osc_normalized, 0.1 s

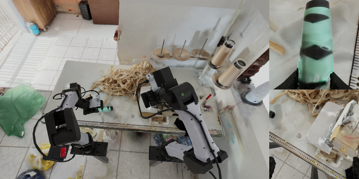R 210 -103 316, 43 25 -87, 50 -87 0, 94. L 226 214 65, 14 -51 -85, -98 -20 -4, 32. Camera -138 -25 926, 53 1 -85, 7 -100 3

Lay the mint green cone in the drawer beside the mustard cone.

[0.000, 0.000, 0.000, 0.000, 0.000, 0.000, -1.00, -0.044, 0.175, 0.014, 0.051, -0.058, 0.207, 1.00]
